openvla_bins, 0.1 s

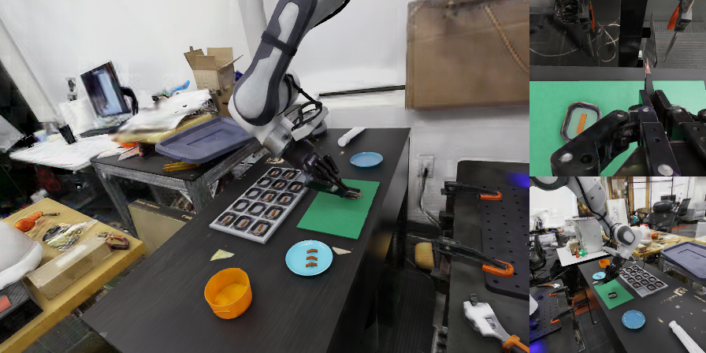R 186 33 666, 75 66 -5, -49 51 -71, 10. Camera 450, -22 -86 -47

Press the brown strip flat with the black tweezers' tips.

129 132 130 127 128 127 0
